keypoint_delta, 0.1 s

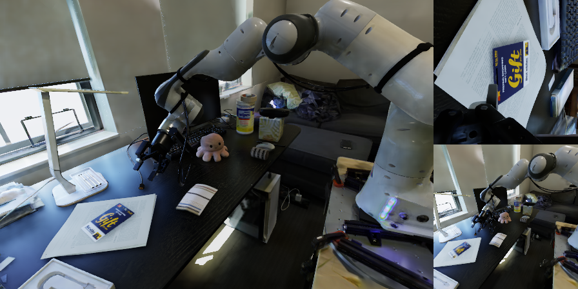R -276 390 591, -42 53 -74, -33 -85 -42, 74. Camera 502, -2 43 90, 100 5 0

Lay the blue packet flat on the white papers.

R499501498500505504497497500
